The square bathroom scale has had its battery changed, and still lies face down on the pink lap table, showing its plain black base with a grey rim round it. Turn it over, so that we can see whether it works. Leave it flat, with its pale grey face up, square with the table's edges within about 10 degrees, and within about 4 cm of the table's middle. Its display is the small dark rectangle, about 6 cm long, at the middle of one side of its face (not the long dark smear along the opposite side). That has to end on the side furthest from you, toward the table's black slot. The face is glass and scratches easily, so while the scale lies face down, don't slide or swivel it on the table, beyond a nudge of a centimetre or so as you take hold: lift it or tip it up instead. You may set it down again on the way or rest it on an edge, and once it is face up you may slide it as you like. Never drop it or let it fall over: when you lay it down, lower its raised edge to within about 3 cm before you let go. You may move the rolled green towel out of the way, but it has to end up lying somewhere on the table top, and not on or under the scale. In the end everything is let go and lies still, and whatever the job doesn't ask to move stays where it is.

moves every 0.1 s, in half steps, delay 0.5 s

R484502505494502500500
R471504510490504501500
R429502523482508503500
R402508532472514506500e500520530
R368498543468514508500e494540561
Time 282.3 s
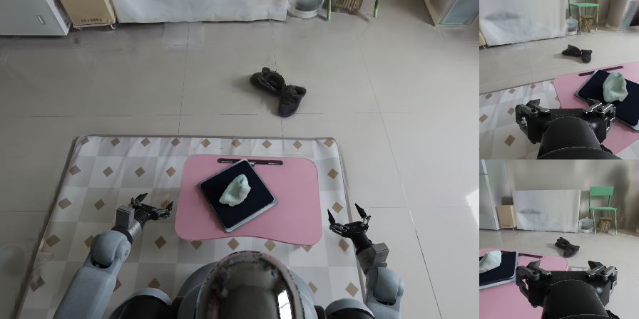C559 R591764363479528594598500522102e575743207 L429766373526559577595500468102e386719227

R357500543464512508500
R351492550467514510500
R350526538452516503500e704488747
R326548529438518502500e624504809
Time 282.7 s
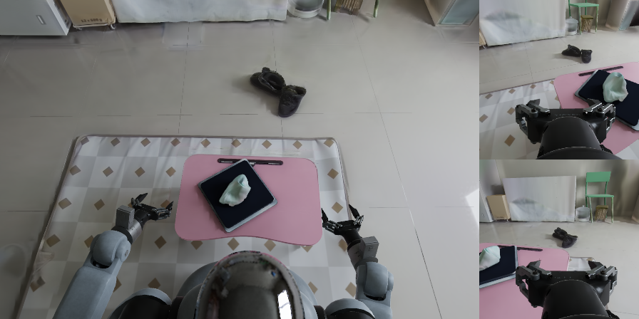C559 R582769366487543589599505512102e577745211 L429766373526559577595500468102e386719227

R315558526428520499500e517532828
R309558526422520497500e494498865
R300548531422518495500e567322981
R306536535423516491500e544222994
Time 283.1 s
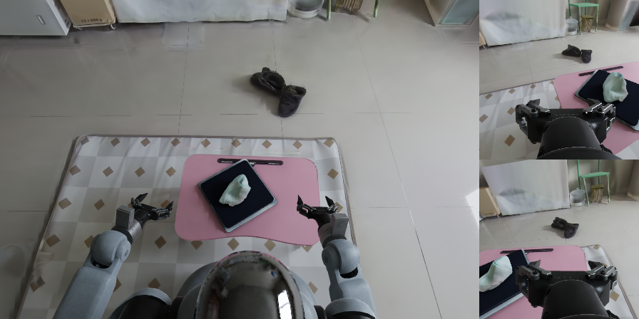C559 R562766377491554584599516500102e589748230 L429766373526559577595500468102e386719227

R350542532418522479500e478214934
R394550535418532471500e419230862
R419536551426538469500e370264785
R456508563450532471500e378316690
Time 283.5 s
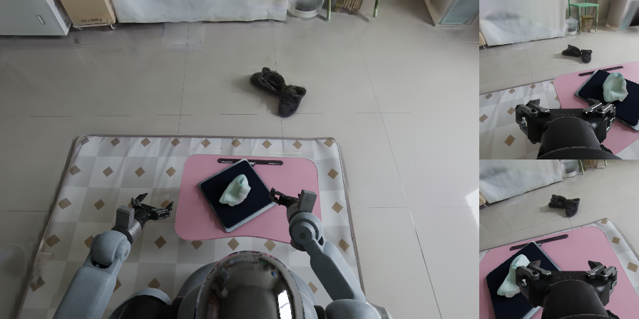C559 R532772384488573567595528486102e597746270 L429766373526559577595500468102e386719227

R478486568479522481500e410384602
R499488542495510492500
R503500512
hold
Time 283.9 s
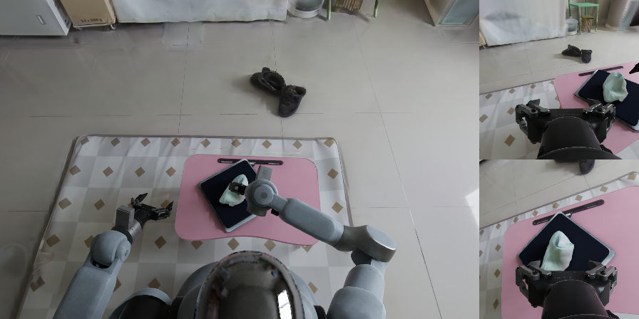C559 R502782383490594531593520471102e592725317 L429766373526559577595500468102e386719227

hold
hold
R500508500
R500518500
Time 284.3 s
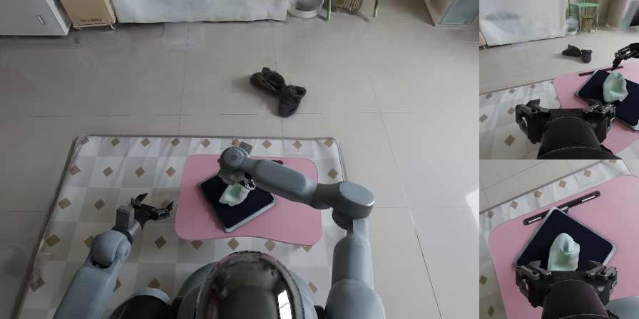C559 R499780392500598522591509460102e579707335 L429766373526559577595500468102e386719227

R504540498e502488504
R506560498e502490504
R514564507
R511558509
R504550504
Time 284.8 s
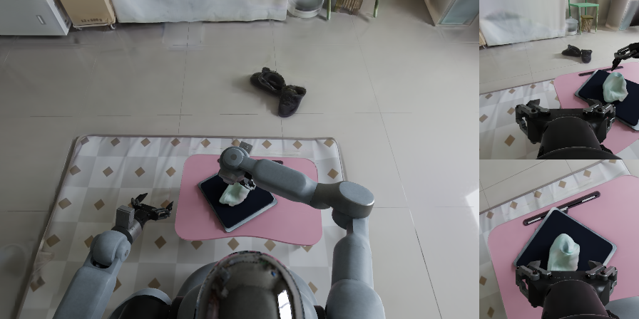C559 R499781392500597522591509460102e579706335 L429766373526559577595500468102e386719227

R502540502
R502532504e492498503
R500526502e492494505
R504516506
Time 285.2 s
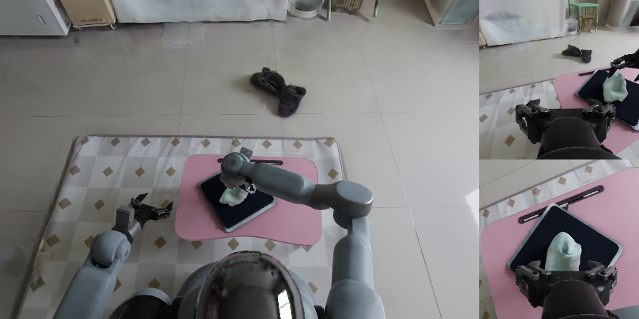C559 R500792393500597523591509460102e579706335 L429766373526559577595500468102e386719227

R502514504
R500514504
R500518502
R500516500
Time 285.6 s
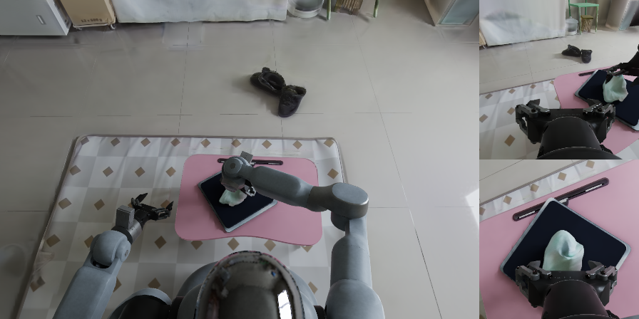C559 R500799394500598522591509460102e578708335 L429766373526559577595500468102e386719227

R500514500
R500510500
R500508500
R500504498
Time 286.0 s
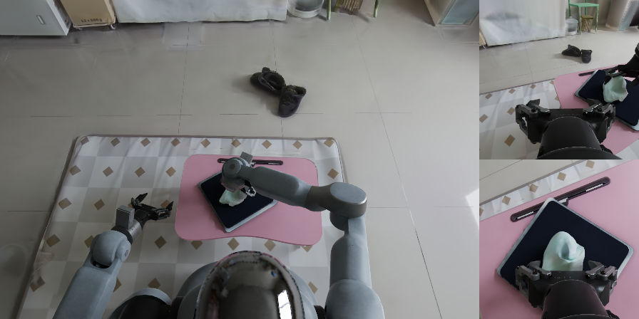C559 R500801395500597522591509460102e577708335 L429766373526559577595500468102e386719227

hold
hold
R500502498500500500460
R500502498500500500460
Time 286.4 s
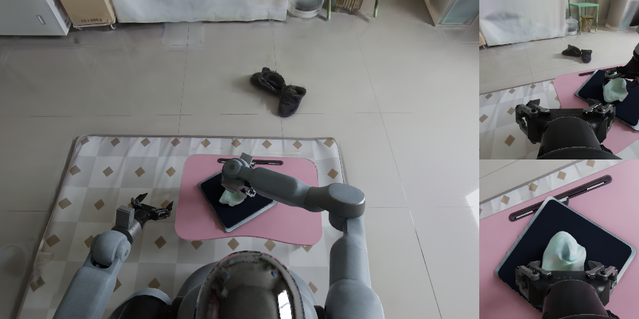C559 R500803395500597522591509460102e576709335 L429766373526559577595500468102e386719227

R500502500500500500463
R502502498500500498478
R502502500500500498478
R502502500500500500478
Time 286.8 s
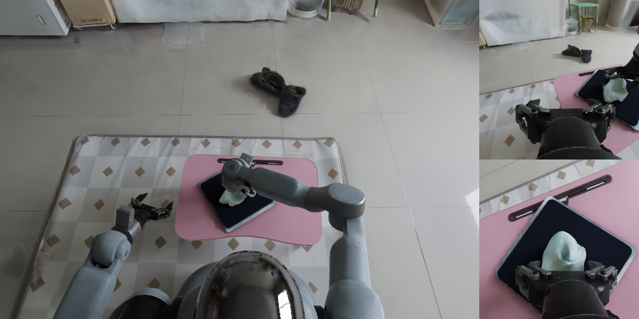C559 R500803395500598522591509460092e576709335 L429766373526559577595500468102e386719227

hold
hold
R502488500
R502474500
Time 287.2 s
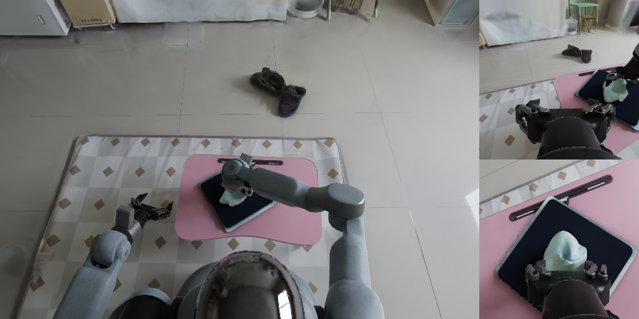C559 R500803395500597523591509460078e576709335 L429766373526559577595500468102e386719227

R520452507500496500490
R537436520502494502490
R556452530502492502490
R562478530502490502490
R566492528502492500490
R541494517
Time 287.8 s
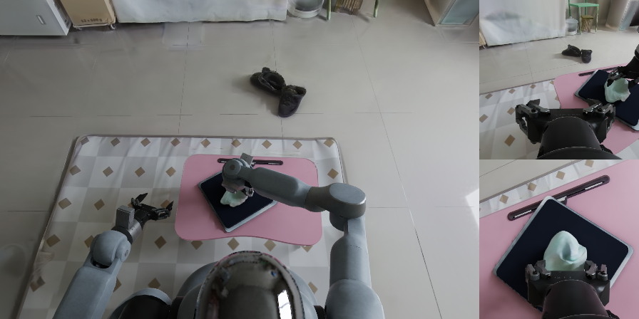C559 R502800394500598521592508462078e579707335 L429766373526559577595500468102e386719227

R539494517502494502490
R549494521502490502490
R574494529502492500490
R541494521502494500490
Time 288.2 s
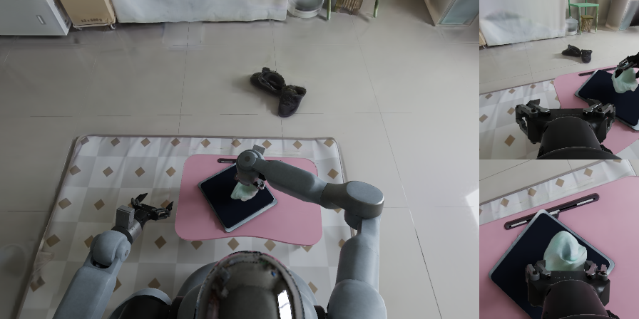C559 R515795399499598521594508467078e588703333 L429766373526559577595500468102e386719227

R543494521502494500490
R552494523502490502490e531498482
R576494531502492500490e539496477
R541496519
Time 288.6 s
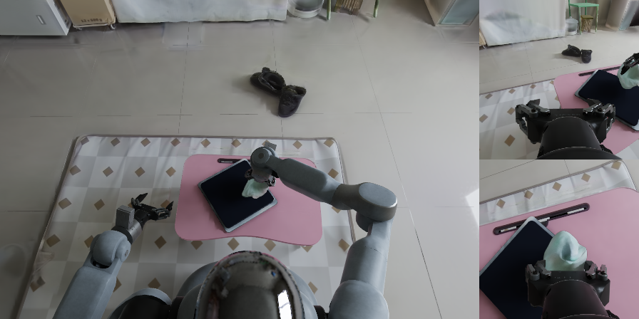C559 R525796401498598521596508473078e595701331 L429766373526559577595500468102e386719227

R539496519502496502490
R550494523502492502490
R578496529502494500490
R545494521
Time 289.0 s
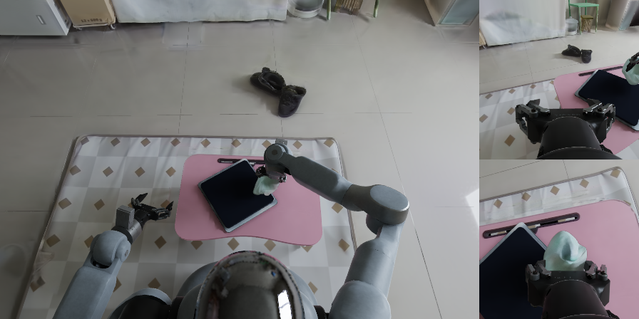C559 R536796405497598521597508479078e601700328 L429766373526559577595500468102e386719227

R543494519502494500490
R552494523502490502490e518466499
R578494531502492500490e522460497
R556492522
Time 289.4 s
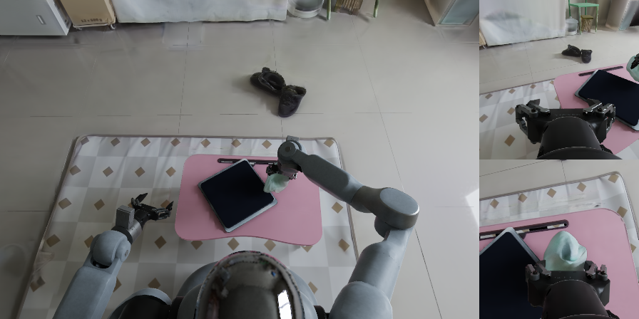C559 R546796408495598521598508483078e605699325 L429766373526559577595500468102e386719227

R545496521502496500490
R550500523500492502490
R572500527500494500490e493416522
R562494524502496494490
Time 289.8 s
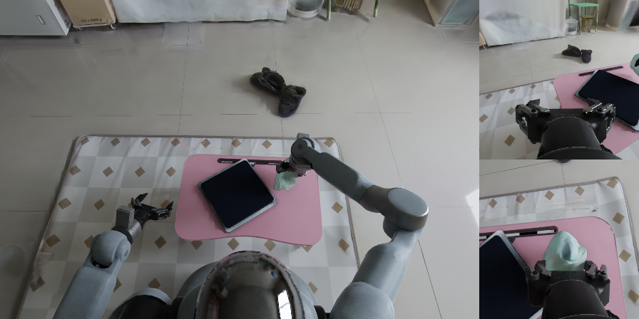C559 R557797411493598521599509489078e609695324 L429766373526559577595500468102e386719227

R535506516502498494490
R509522509
R506528506502498502490e483492513
R506526504e483484515
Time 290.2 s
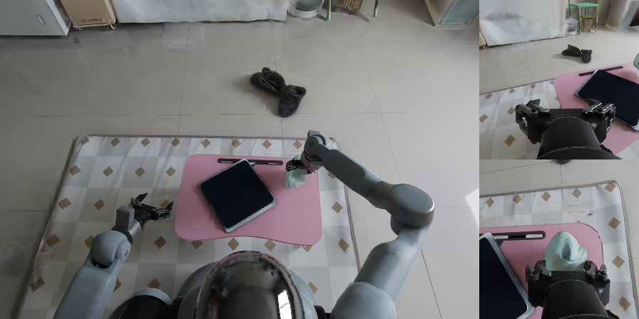C559 R566798414490598520599511494078e610689324 L429766373526559577595500468102e386719227

R510512507
R503506510
R499506508
R496510504e483488513
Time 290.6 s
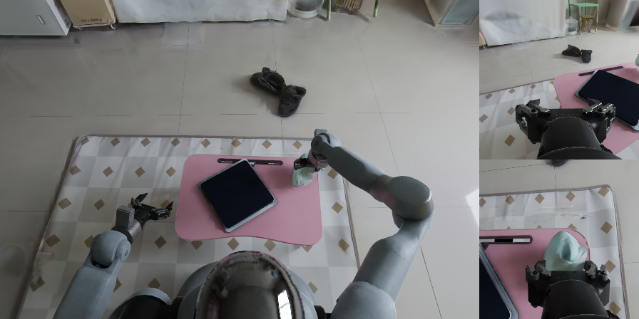C559 R570802416491597521599510495078e608684327 L429766373526559577595500468102e386719227

R496512504e479484517
R500502506
R503502508
R500506506
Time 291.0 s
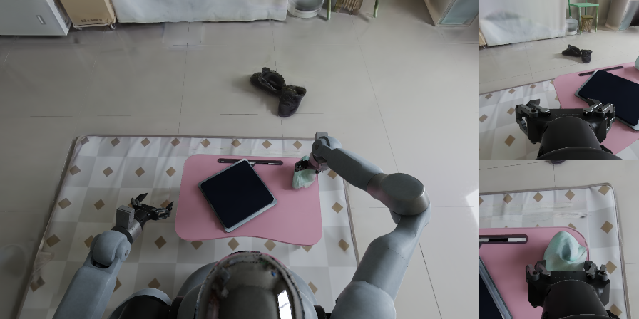C559 R572805416492597521599509495077e606682329 L429766373526559577595500468102e386719227

R500504504e487490509
R500504502e489490509
hold
hold
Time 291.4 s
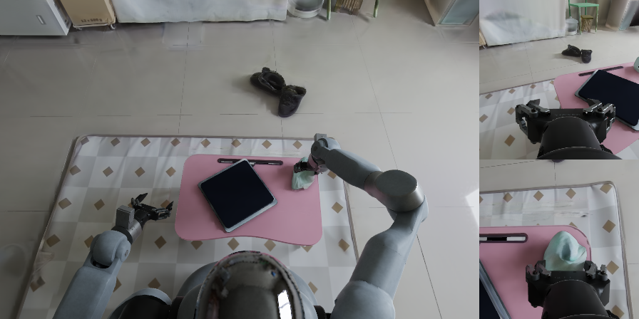C559 R572807416492597521599509495077e603681330 L429766373526559577595500468102e386719227

hold
R500500502500498498525
R500500502500498498525
R500500500500498500520
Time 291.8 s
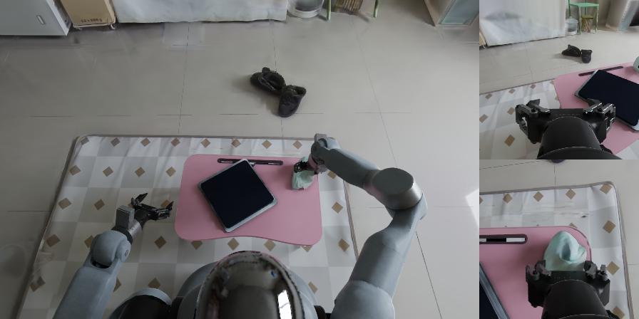C559 R572807417492597521599510495077e602680331 L429766373526559577595500468102e386719227

R498498502500500500506
hold
hold
hold
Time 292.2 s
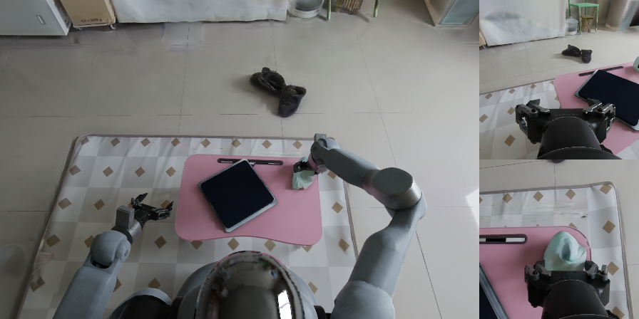C559 R572807417493597521600509495096e602680331 L429766373526559577595500468102e386719227

R498488500
R500478498
R502452494
R501432490
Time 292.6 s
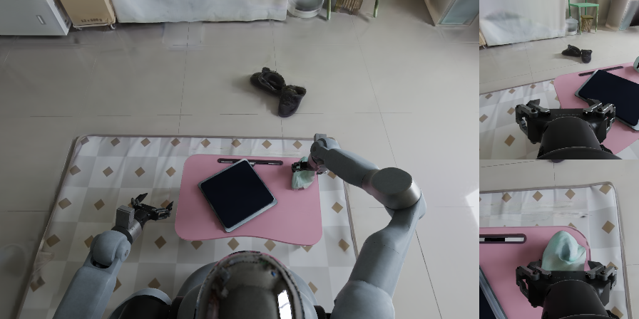C559 R572807417493597521600508495101e602679331 L429766373526559577595500468102e386719227

R499420492e519434485
R499420492e517434485
R506442494
R506462496
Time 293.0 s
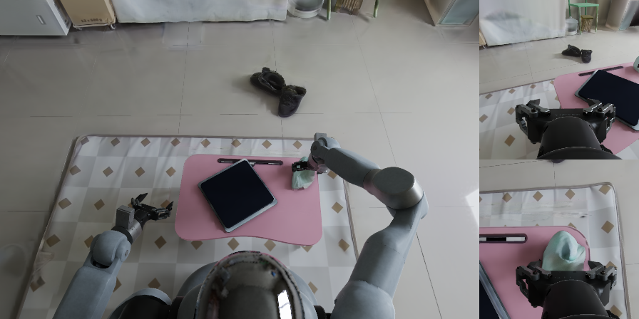C559 R573804416493598520600508495101e604676330 L429766373526559577595500468102e386719227

R500484494
R500494498
hold
hold
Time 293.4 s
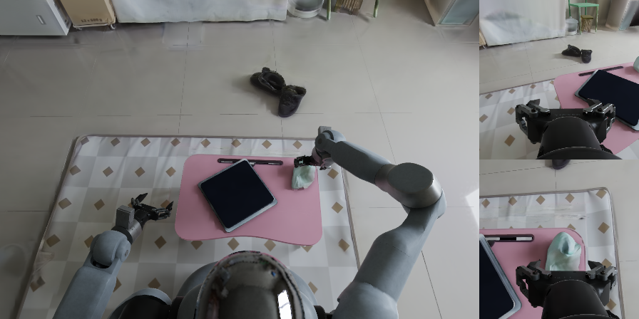C559 R573789414493597521600509495101e607667328 L429766373526559577595500468102e386719227

hold
R498500496502494502460 L514508499502504498462
R492500497504486504460 L526516496504508496462
R482502493509472507460 L557542488505518492471e475470512
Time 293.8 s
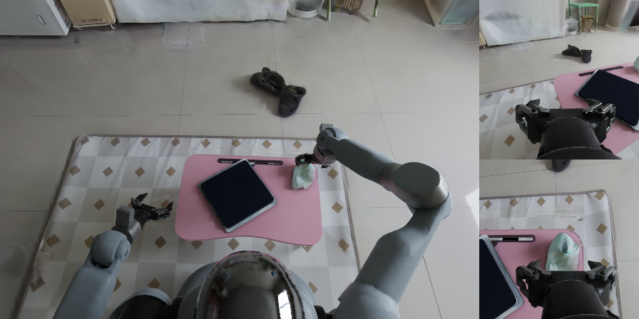C559 R573788414492597521600509495101e608665327 L429766373526559577595500468102e386719227

R471502490511460511460e507482491 L581560485509526489490e473474522
R467504484513456513460e505478492 L599580476509532487500
R471502486515452509460 L605582477509534483500
R469504482515450511468 L605584481509534483500
R467504486515450513482 L601584485511532485500
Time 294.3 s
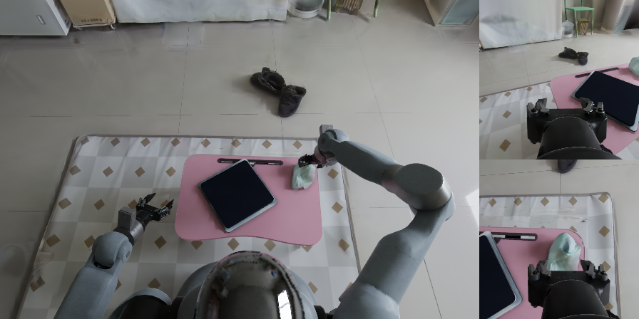C559 R571788414487596524599511508060e610664326 L435767373533554578592499462066e385719228

R469506484515450513500 L584590499507522490500
R471508486515450513500 L565596512504512494500
R473508488515450511500 L541570515
R471508488515450511500 L521548513
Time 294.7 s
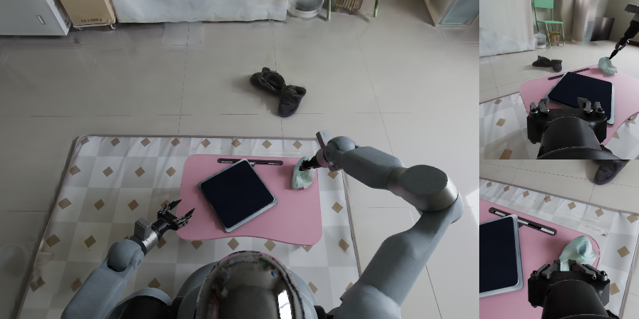C559 R563788411470592526589517543003e611663324 L457782369557542571580494440064e384721234

R467506488515450511500 L507520510
R471508490515452511500 L504508504
R471510490515452513500e483548515 L502500500
R469512488517450513500e479556517
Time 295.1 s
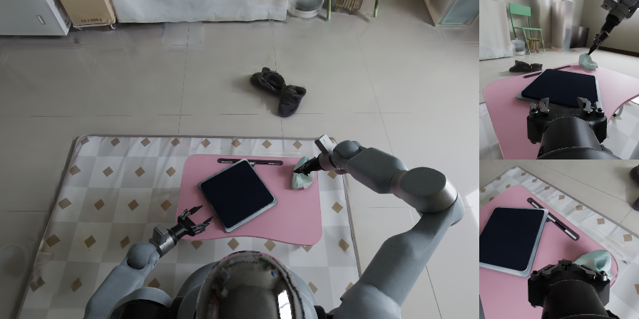C559 R555788408452585522564517575000e611665324 L471798370567536565572492431064e390732241

R463514490517450513500
R459518489517450511500
R457540487513460509500
R455560481509470507500
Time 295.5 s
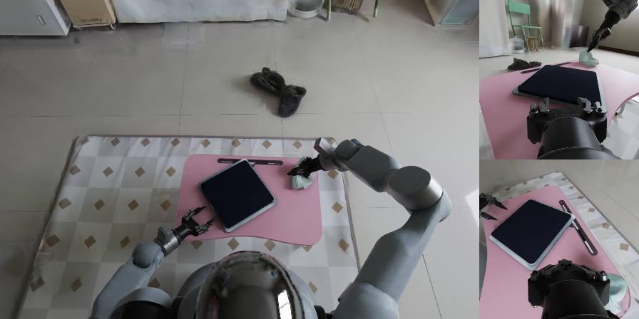C559 R548788404438578510530512595000e607671328 L472801371567536565572492431064e392736243

R467558480504484504500
R479544485e490542497
R492520497e502524494
R492504503
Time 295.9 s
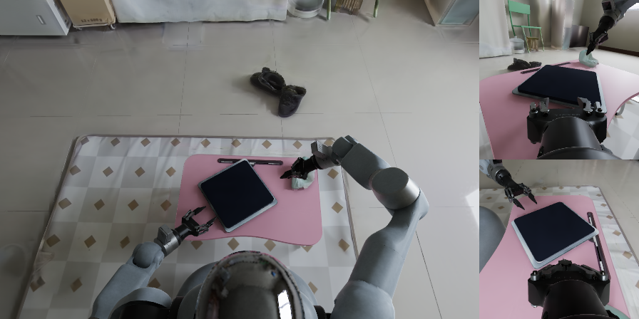C559 R540792401431572496495501600000e601682332 L472801371567536565572492431064e392736243

R500500504
hold
hold
hold
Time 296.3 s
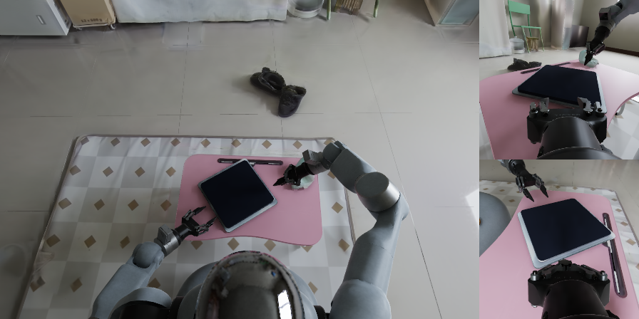C559 R535801397430571491488500599000e596690334 L472801371567536565572492431064e392736243

R496510498 L504510504
R490520495 L508520505
R490516493 L506516506
R492514495 L500514504
R496516498 L498514504
R496518498 L500518502
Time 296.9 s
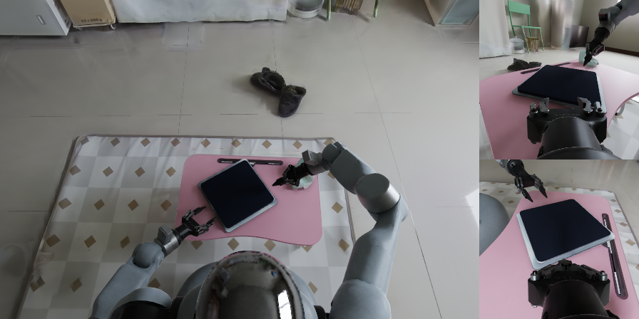C559 R535801398430571492488499599000e596692333 L473801371567536565572492431064e393736243

R498510498 L500510504
R498508498 L498510504
R496512500 L496512504
R496510500 L498512502
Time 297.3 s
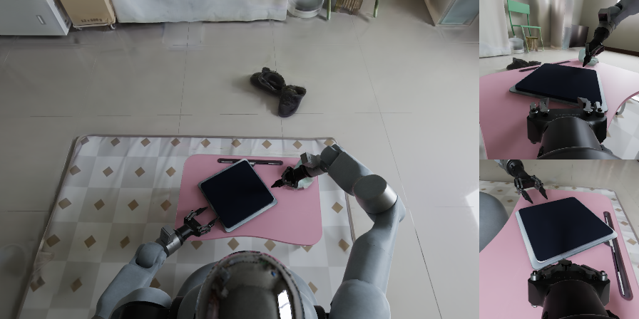C559 R534804397430571492488499599000e595694333 L474804371567536565572492431064e394738244

R496508498e500518494 L498510502
R498508498e502518494 L498510502
R498508498 L498508500
R502508494 L496508500
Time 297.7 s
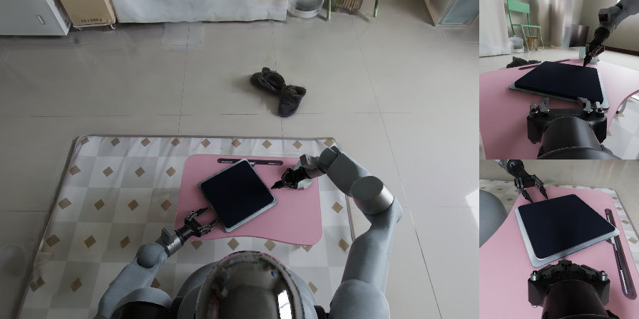C559 R534807397430571492489499599000e594696333 L474806371567536565572492431064e395739244

R502508494 L496508500
R502508494 L496508500
R502508494 L496508498
R502508494 L496508498
